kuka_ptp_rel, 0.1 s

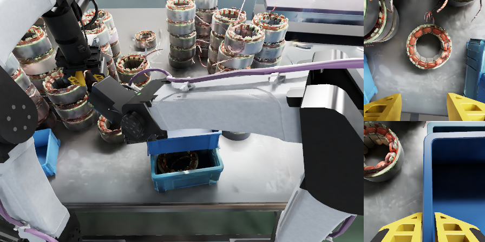R joints 60 99 74 -38 30 44, 277 80 144, 63 9 -77, 14 -99 0, 7. L joints -1 106 114 -88 -1 -8, 368 225 236, 17 1 -99, 13 -99 1, 39. Camera -77 -14 556, 68 0 -74, -1 -100 -1

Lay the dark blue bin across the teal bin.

R: PTP_REL {A1 0.09, A2 -0.02, A3 -0.12, A4 -0.15, A5 -0.04, A6 0.03}
R: GRIP(0.0)
L: GRIP(38.2)
